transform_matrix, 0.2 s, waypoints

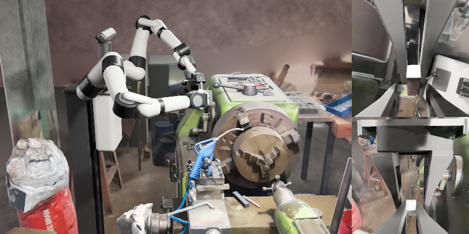R 397 18 59, -30 92 -26, 95 31 0, 9. L 389 44 38, 16 -53 -83, -95 -31 1, 30. Camera 494 -1751 610, -10 93 -34, 99 11 0
right matrix: -0.079 0.951 -0.300 0.397 0.245 0.310 0.919 0.018 0.966 0.000 -0.258 0.059; gripper: 0.009
left matrix: 0.259 -0.952 0.163 0.389 -0.788 -0.306 -0.534 0.044 0.558 0.010 -0.830 0.038; gripper: 0.030

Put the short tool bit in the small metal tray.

right gripper: 0.000
left gripper: 0.034
